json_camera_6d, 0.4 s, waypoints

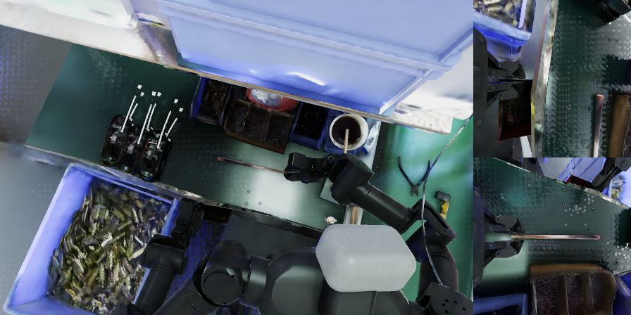R 187 57 1375, -47 9 88, 20 -96 20, 8. L -145 193 1416, 18 -34 92, 97 21 -12, 3. Camera 1367, 0 -21 -98
{"right": {"position": [0.187, 0.057, 1.375], "rotation": [-0.858, -0.268, -0.437, 0.195, -0.959, 0.205], "gripper": 0.008}, "left": {"position": [-0.145, 0.193, 1.416], "rotation": [0.152, -0.916, -0.372, 0.971, 0.208, -0.116], "gripper": 0.003}}

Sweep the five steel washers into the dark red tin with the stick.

{"right": {"position": [0.186, 0.061, 1.374], "rotation": [-0.860, -0.262, -0.437, 0.184, -0.959, 0.213], "gripper": 0.006}, "left": {"position": [-0.144, 0.190, 1.416], "rotation": [0.151, -0.914, -0.376, 0.971, 0.208, -0.117], "gripper": 0.000}}
